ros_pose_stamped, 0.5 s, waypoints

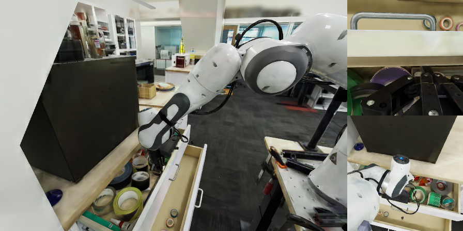R 627 8 -121, -23 10 -97, 2 100 9, 0. Camera 420 471 469, 27 -85 -45, -95 -32 3
pose: {position: {x: 0.6275, y: 0.0079, z: -0.1211}, orientation: {x: -0.007, y: -0.992, z: -0.047, w: 0.115}}
gripper: {position: 0.0000}

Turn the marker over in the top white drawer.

pose: {position: {x: 0.6286, y: 0.0080, z: -0.1297}, orientation: {x: -0.007, y: -0.992, z: -0.048, w: 0.116}}
